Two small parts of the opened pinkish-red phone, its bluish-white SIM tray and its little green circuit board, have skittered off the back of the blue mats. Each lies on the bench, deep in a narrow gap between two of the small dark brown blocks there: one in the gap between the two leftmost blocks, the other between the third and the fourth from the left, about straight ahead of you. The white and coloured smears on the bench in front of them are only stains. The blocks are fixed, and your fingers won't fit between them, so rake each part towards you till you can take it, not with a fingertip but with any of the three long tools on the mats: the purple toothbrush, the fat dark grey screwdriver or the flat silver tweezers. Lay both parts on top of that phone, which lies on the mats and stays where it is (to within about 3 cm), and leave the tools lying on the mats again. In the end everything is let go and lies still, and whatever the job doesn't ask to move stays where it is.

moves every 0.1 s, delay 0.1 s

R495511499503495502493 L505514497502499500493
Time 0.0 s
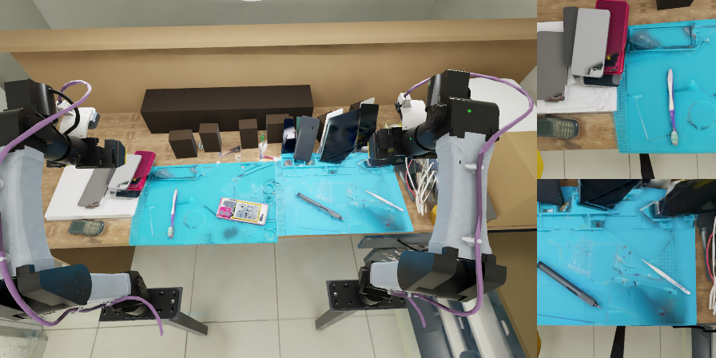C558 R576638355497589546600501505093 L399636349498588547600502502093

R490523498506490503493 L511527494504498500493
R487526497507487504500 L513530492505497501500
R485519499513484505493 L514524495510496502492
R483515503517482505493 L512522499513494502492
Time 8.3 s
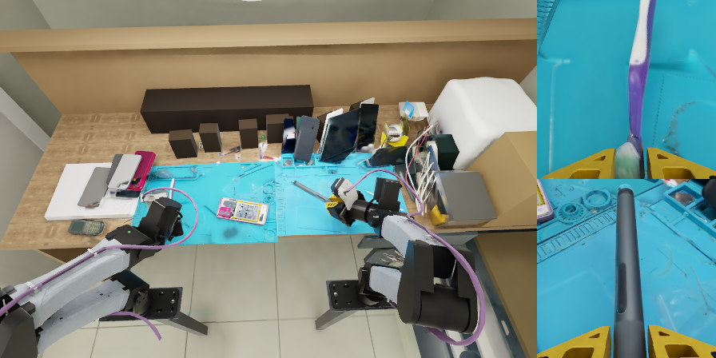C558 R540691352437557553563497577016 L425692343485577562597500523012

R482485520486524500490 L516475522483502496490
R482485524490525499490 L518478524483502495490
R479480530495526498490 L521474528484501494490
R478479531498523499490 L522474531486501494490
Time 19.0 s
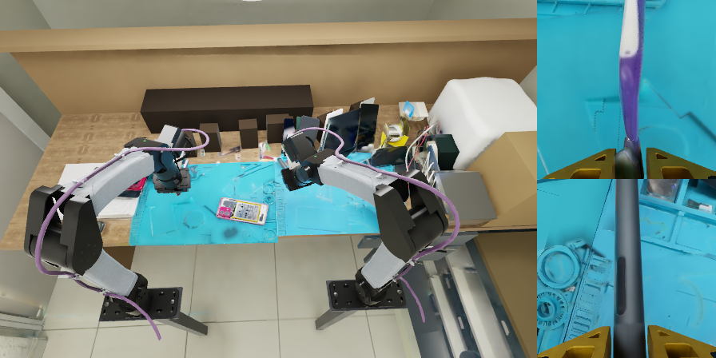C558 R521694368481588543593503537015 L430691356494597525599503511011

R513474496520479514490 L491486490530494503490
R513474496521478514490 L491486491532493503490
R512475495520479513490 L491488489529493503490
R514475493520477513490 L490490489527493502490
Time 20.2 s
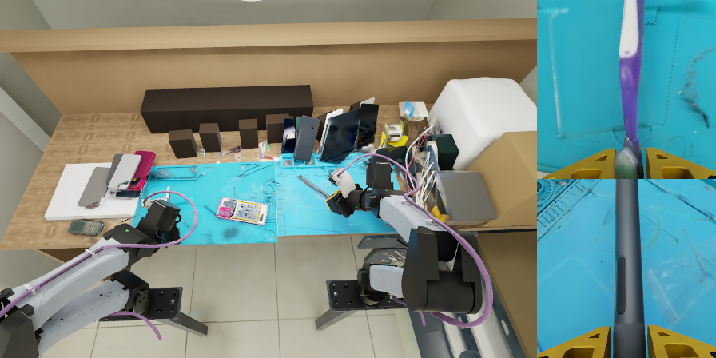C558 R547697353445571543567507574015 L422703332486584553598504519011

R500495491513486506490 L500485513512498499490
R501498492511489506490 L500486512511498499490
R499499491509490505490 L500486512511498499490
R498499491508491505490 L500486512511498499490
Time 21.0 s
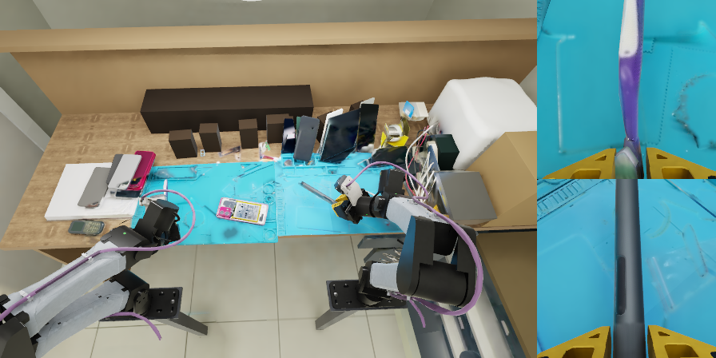C558 R551700351439567542559502581015 L422699335486578560598501521011

R494496493505495505490
R493495494505496506490
R493494495504496506490
R493494496504497505490
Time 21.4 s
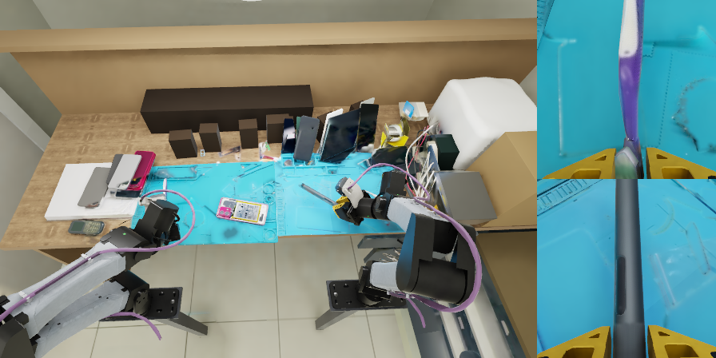C558 R551701350437566542557501582015 L422699335486578561598501521011

R493494496504497505490
R494494497504498504490
R497493500504499503490
R499493503504499501490
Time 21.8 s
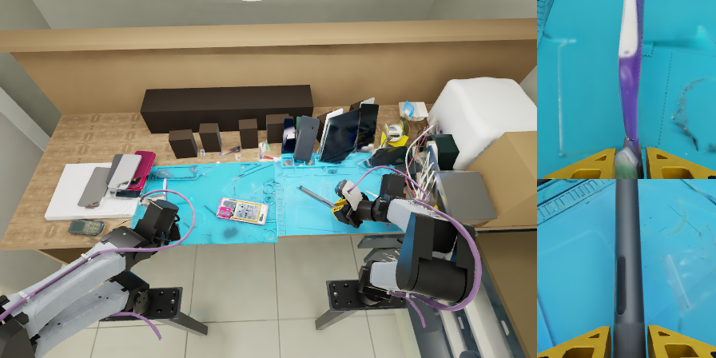C558 R549701348434563540555504583015 L422699335486578561598501521011

R500494504504500500490
R501496504
R501498503
R501499503
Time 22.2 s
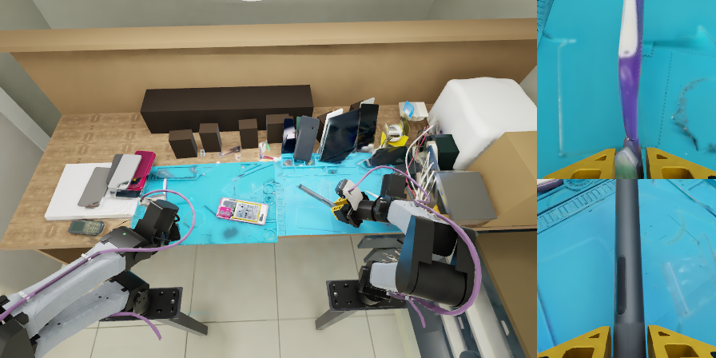C558 R549699349434562542555502584015 L422699335486578561598501521011

R501500502
hold
hold
hold
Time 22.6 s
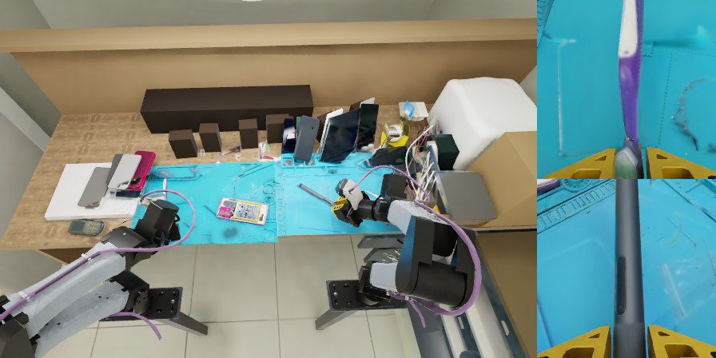C558 R549699349434562542555501584015 L422699335486578561598501521011

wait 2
R501516500496500495490 L507495511493500498490
R501531500494500490490 L514489523486500497490
R502535499492501489490 L517485527486500495490
R502535497492501491490 L520481531486501494490
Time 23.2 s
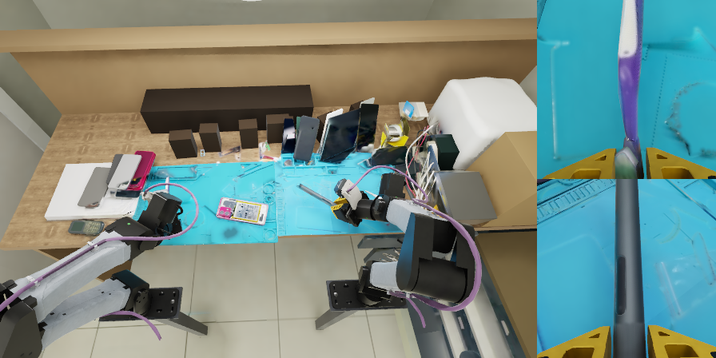C558 R549704349436566540554500584015 L425698341485584552597503522011

R504528500495502493490 L520482526483502493490
R504523501497502495490 L517485522483502495490
R502517500497502496490 L517487521481502495490
R501511499497501497490 L517488519479502495490
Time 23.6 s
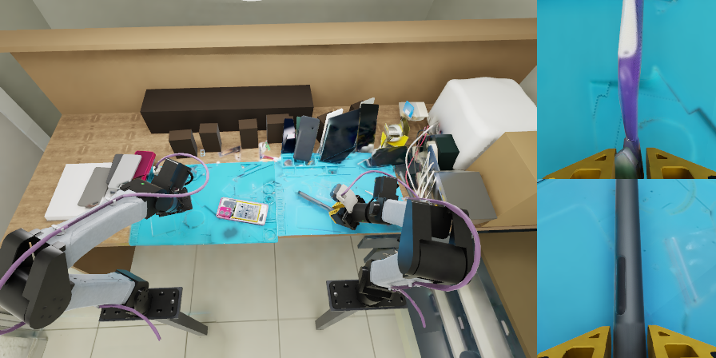C558 R550709350440569540555500584015 L433692353490591539597501522011

R501508499497501498490 L513490515480501495490
R501509498497501498521 L513490518480501495490
R501509497497501498521 L512491518478502495490
R501509497496501498517 L508494512481502496490
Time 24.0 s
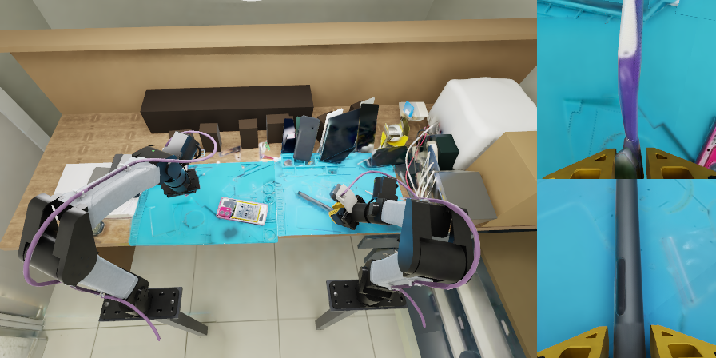C558 R550709350440569541555498584035 L438688362493596527597500523011

R501509495495501498500 L506498513483502496490
R501507496496501499500 L503500512482502497490
R501489497502500498500 L503501519483501497490
R500472498507500498500 L501502519485501497490
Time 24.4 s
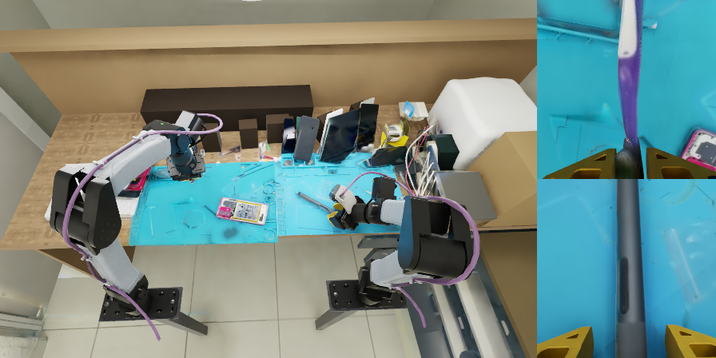C558 R550711350441571539555500583035 L441687373496598517597500523011

R500464498509500498500 L499502508486501497490
R491462505509503499500 L498502505487502498490
R483468510505507501500 L498502505488502498490
R481474513503509501500 L498503504489501498490
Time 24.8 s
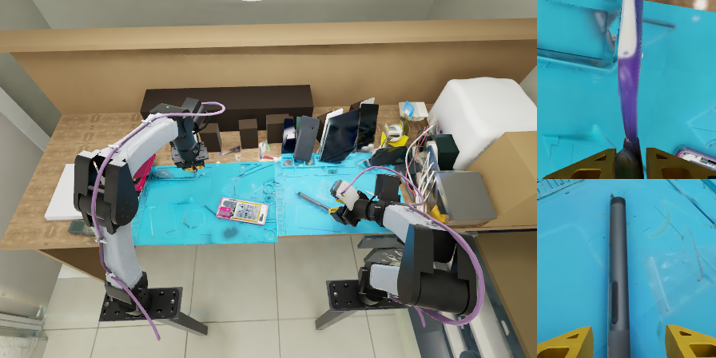C558 R546700351443568547556490582035 L441688380497599510597501523011

R481480524503514502500 L497504502489501498490
R480485535503518502500 L496504501489501498490
R476487543504520503500 L496503502490501498490
R485488539504518503500 L497503499491501498490
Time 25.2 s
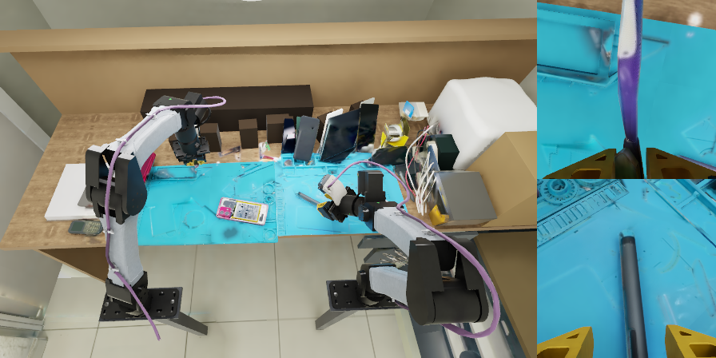C558 R538700354447569549562493578035 L441688384498600507597501523011

R485483545507520503500 L497503499491501498490
R481477551509521504500 L497504500490501498490
R473477555509520504500 L497504503490501498490
R481478547509517504500 L496505499491501498490
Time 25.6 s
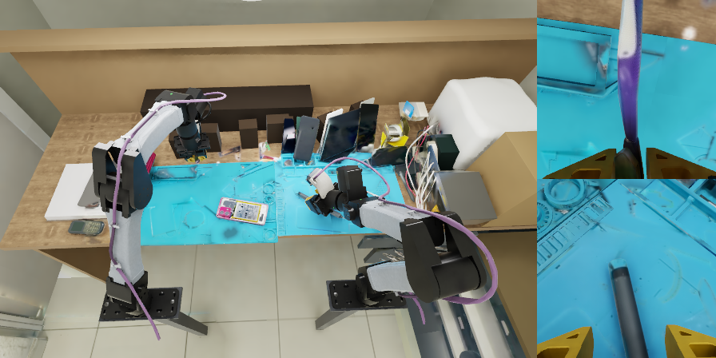C558 R530702364455570555574495568035 L442689389498600505597501522011

R482477548510519505500 L496507495490501498490
R479478548509520505500 L497507495490501498490
R471479551509520505500 L497509498491500498490
R479478544509517505500 L497509496492500498490
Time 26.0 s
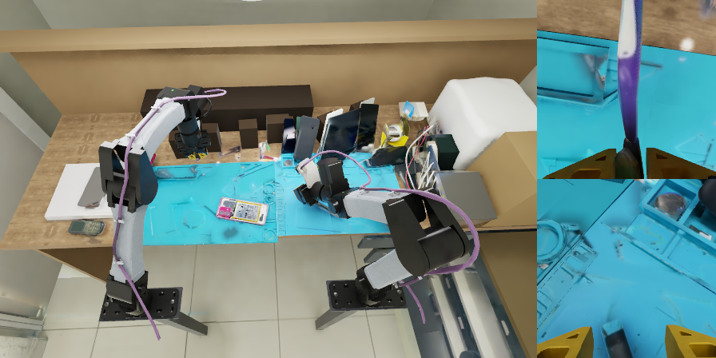C558 R523702372461570560581496558035 L442689391499600503597501522011

R481478544509518505500 L497510493492500498490
R479479545508520505500 L497509493493501498490
R471481549507520505500 L498511494493501498490
R478481540507517505500 L498510495493500498490
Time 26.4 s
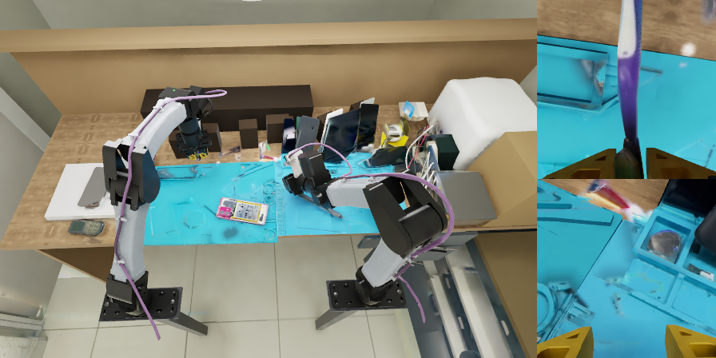C558 R515701381468568566589496546035 L442691391498600502598501522011

R482483539507517504500 L498512496493500498490
R483486540505518504500 L498512496494500498490
R476489545505519503500 L498512496495500498490
R484490533504515502500 L498510496495500498490
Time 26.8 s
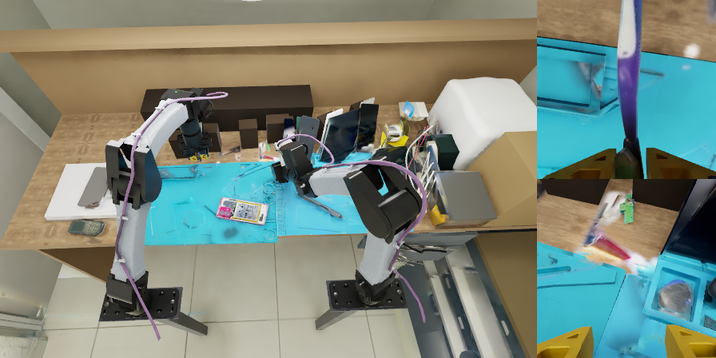C558 R507699392475565572594499534035 L442693391498600500598502522011

R489493532503514501500 L498510496495500498490
R493496534502514500500 L498510496495500498490
R489497540503514500500 L498510496495500498490
R493497530502511500500 L498510496495500498490
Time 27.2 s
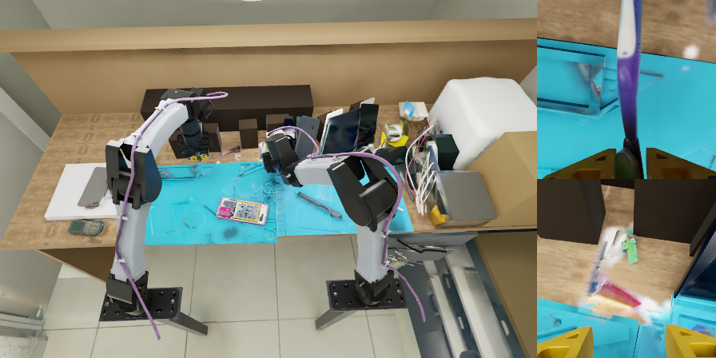C558 R502700403482563575597501522035 L442694391499600499597501522011

R497498524502509499496 L498508496495500498490
R499497522502508499500 L499504496497501499490
R498497524503507499500 L500499497
R499497522503506499500 L501497497
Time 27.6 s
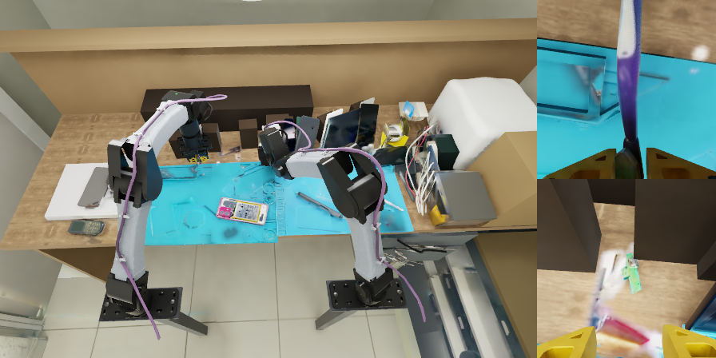C558 R500701407485563576598501518032 L441696391500600497597501522011

R501496519503505499500 L500497497
R502495518503505498500 L500497497
R503494519503505498500 L500497497
R503495520503506499500 L500497497
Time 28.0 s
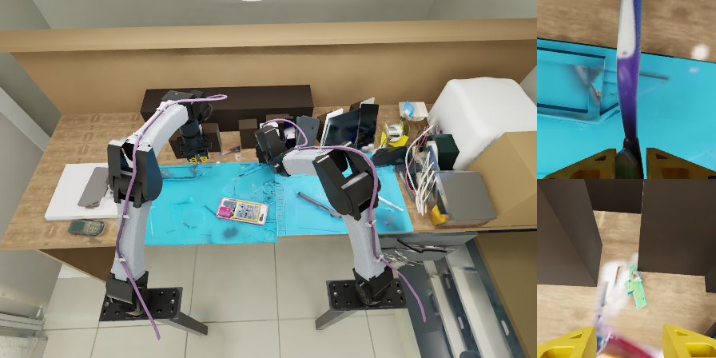C558 R498702410486563577599501517032 L441696391500600497598501522011

R503496519502506499500 L500497497
R504496516502505499500 L500497497
R505495513502504498500 L500497497
R506495510502504498500 L500497498
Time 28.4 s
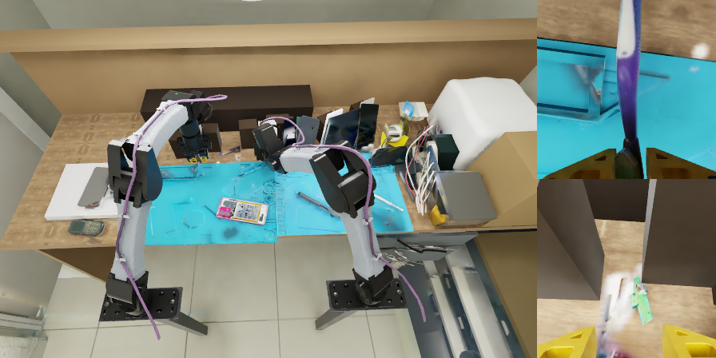C558 R497702412487563577599501516032 L441696390500600496598501521011

R506494510503504498500 L500497498
R505494510503504499500 L500498498
R505494511503504499500
R504494509502503499500
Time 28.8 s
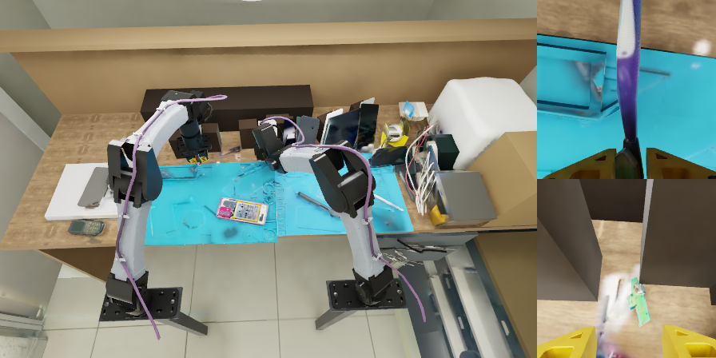C558 R498702414489562578599500514032 L441696390500600496598501521011

R504496506
R505499503
R504501502
R502501501
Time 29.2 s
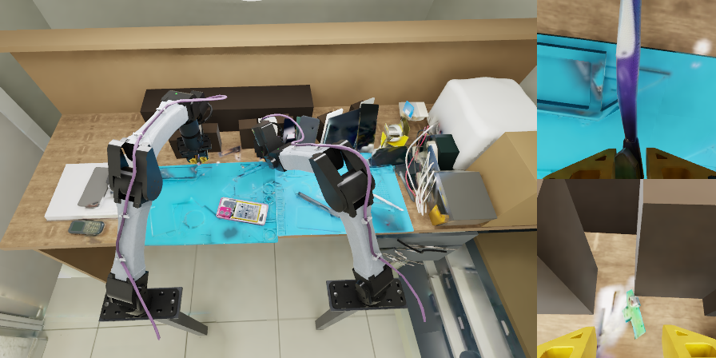C558 R499701415491561578599500512032 L441696390500600496598501521011

hold
hold
hold
hold
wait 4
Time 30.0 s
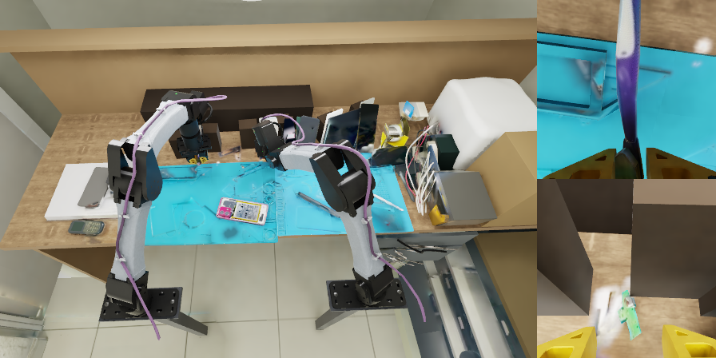C558 R499701415491562578599499512032 L441696390500600495598501521011

hold
L500499502
R498502506501499500500 L499499498499503500490
R497504513503498500500 L499498493497507500490
R496507515503498501500 L498498488495510501490
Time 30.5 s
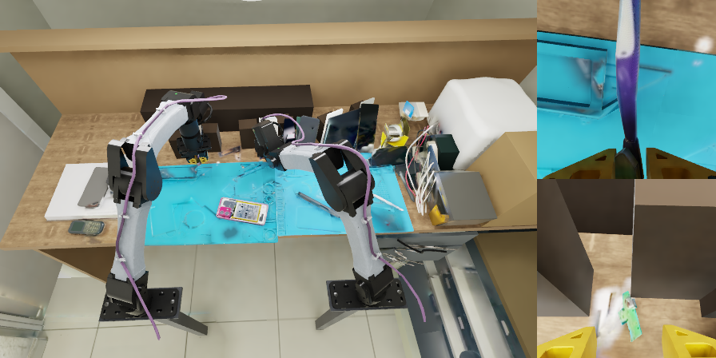C558 R499703417491562578599499512032 L441696389499600495598502519011

R497508515504498501500 L497498484492512501490
R496506511504497502500 L495498481491512501490
R494502509505497502500 L494498479490512501490
R493501507505497503500 L495497478489512501490
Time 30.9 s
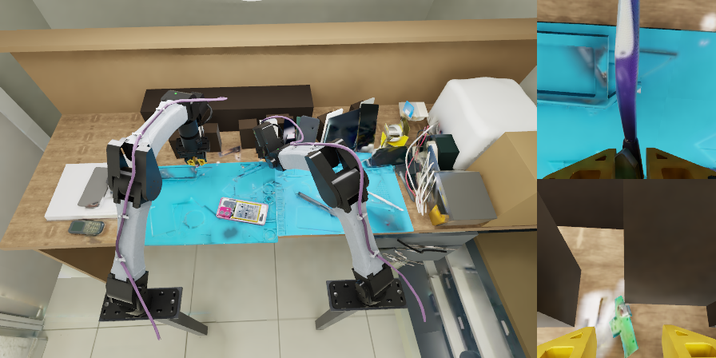C558 R500707418492562578599498511032 L440695386498600490599503511011

R493501506504497503500 L495497477489511501490
R494504504504497502500 L496498482491508501490
R495505502503497502500 L497499486493506501490
R496506502503497502500 L497500490494504501490
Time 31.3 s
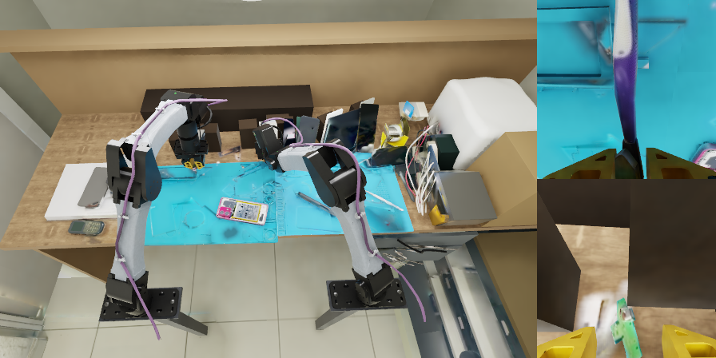C558 R499709419492561579599498512032 L439695382497599485600504504011

R496508500503498502500 L498500492495503501490
R497510499503498502500 L498493493497502500490
R498513498502498501500 L498486494499502500490
R499515496 L498479496502502499490
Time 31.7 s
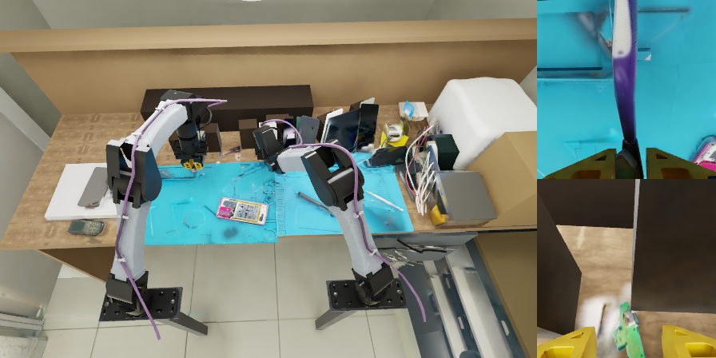C558 R498711420491559580599499512032 L439694381496598482600504502011

R500516495 L500472498505501499490
R500513495 L499471497509501498490
R499509496 L498473494511500499490
R500507495 L494486485513499500490
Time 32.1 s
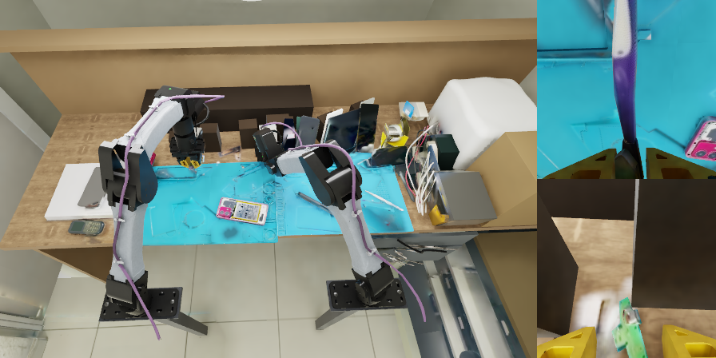C558 R498713420491559580599500512032 L437685376497599486600503502011

R500507495 L493497484517497500490
R500507495500498500485 L491505482521495501490
R500507495500498500485 L491507486526494501490
R500507495499498500493 L495505502524495501490
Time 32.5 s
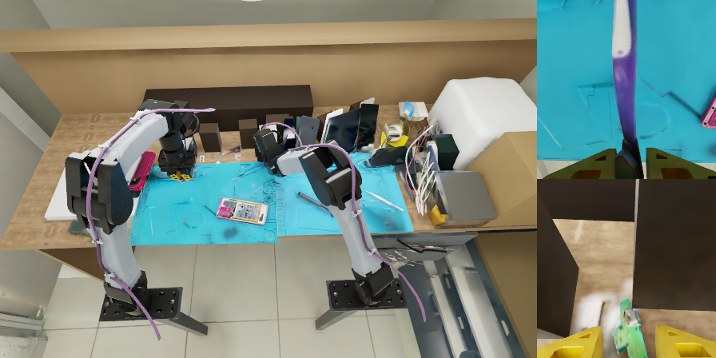C558 R498713420490558581599500512018 L433685361498600494600503505011

R500507495499498499491 L496504504525495502490
R500507495498498499491 L495506502526494502490
R502508495497499498494 L495506500521494502490
R503509495497500498500 L493503498522494502490
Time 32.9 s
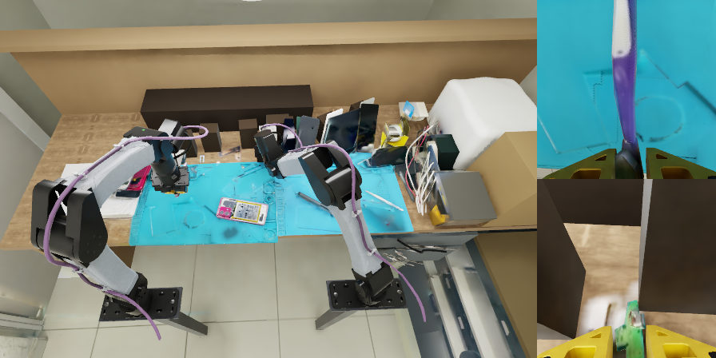C558 R497713420488556582599501514014 L430688351497599510600502509011

R503509495497500498500 L493503499524494502490
R503508495497500498500 L494506498520494502490
R503508495496500498505 L493507496518495502490
R503508495496500498500 L494509501517495501490
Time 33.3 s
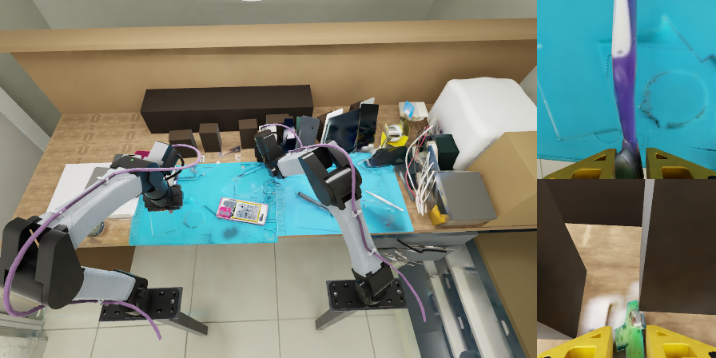C558 R497713420488556582599501514014 L427691343495597522599502512011

R503508495497500498500 L493513496515495501490
R503507496497500498500 L496506504513496501490
R503507496497500498500 L498505509512497501490
R503507496497500498500 L498505511511497501490
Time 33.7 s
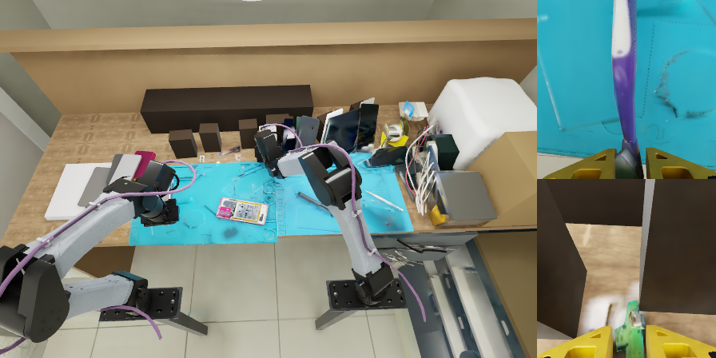C558 R497713420488556582599501514014 L425695337495596527599502513011

R503506496497500498500 L498508507509497501490
R503506496497500498500 L498506508509497500490
R503506496497500498500 L499503510509498500490
R503506496497500498500 L499502511509498500490
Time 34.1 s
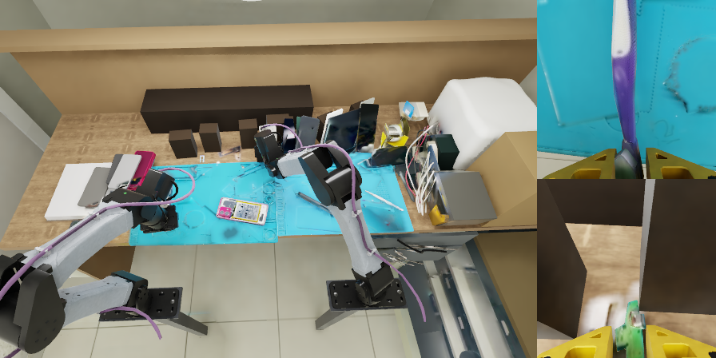C558 R497713420488556582599501514014 L424698334494596527599502514011

R503506496 L499501512508498500490
R503506496 L499502511508498500490
R503506497 L499503511508498500490
R503506497 L500501512508498501490
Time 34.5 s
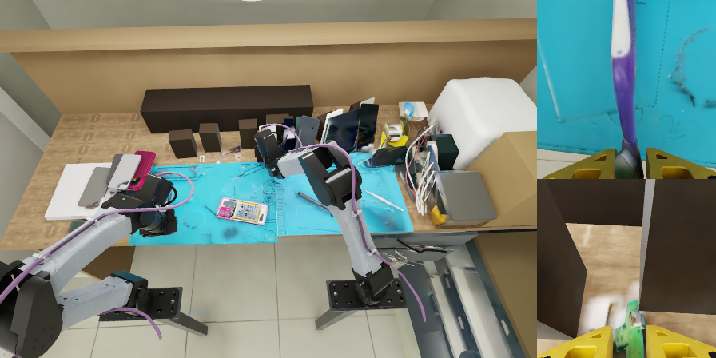C558 R497713420488556582599501514014 L423700332494596528599502514011

R503506496 L500499515508498501490
R503506497 L501497517508498500490
R503506497 L501497517508498500490
R503506497 L501497516507498500490
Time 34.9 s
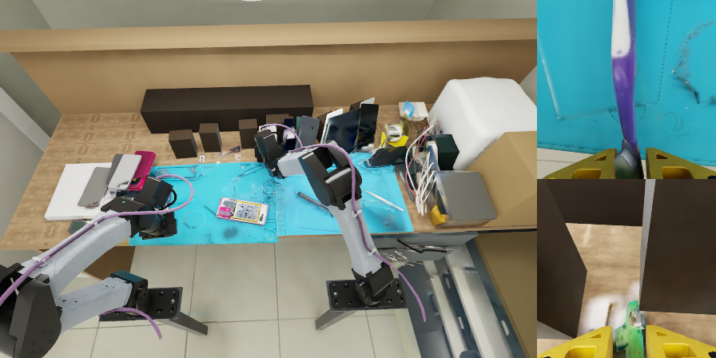C558 R497713420488556582599501514014 L423700332495596528599502514011

R503506497 L501497516507498501490
R503506497 L500497515506498501490
R503506496 L500498512505498500490
R503506496 L501500508503499500490
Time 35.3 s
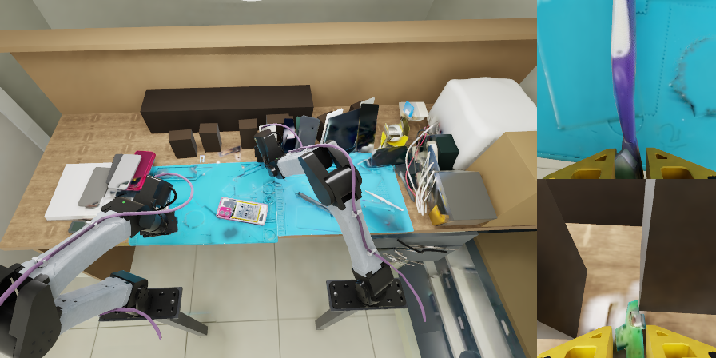C558 R497713420488556582599501514014 L423699335494594534599501515011

R503506497 L501501504
R503506497
R503506497
R503506497
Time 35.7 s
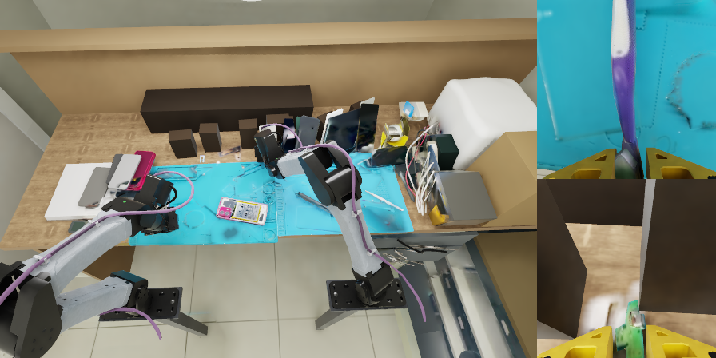C558 R497713420488556582599501514014 L423699336494593535599501516011

R503506497
R503506497
R502491495500500500500 L500515499502500501490
R502476494502500502500 L500529499504500501490
R502469493503500502500 L499532499505500501490
R499454497507501504500 L500522506506499500490
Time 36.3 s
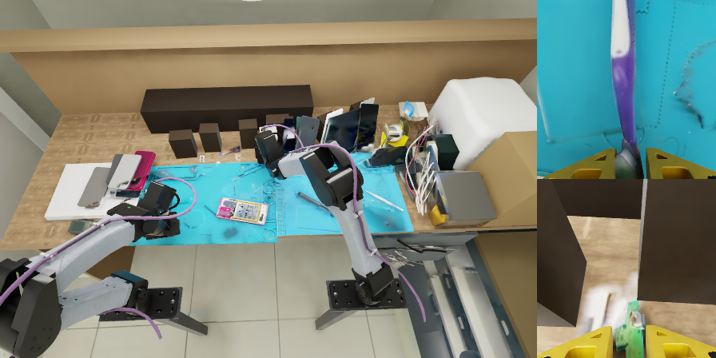C558 R499713417488558580599500515014 L422708332492594533599503515011

R495439502511501507500 L502511513508499499490
R493432507513501509500 L503506514508500499490
R489421504516501511500 L502503510505500499490
R485421510518501512500 L502501507503500499490
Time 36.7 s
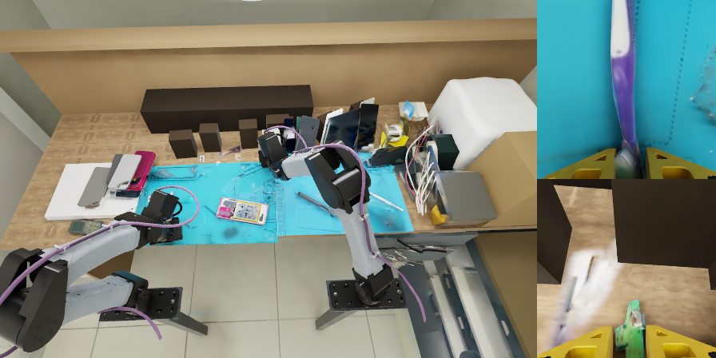C558 R502712412491564576599497515014 L423712335492592538599502516011

R483423515519501513500 L502499504
R480424523521502514500 L501499503
R481427524521502514500 L501499502
R481427525521502514500 L501499502
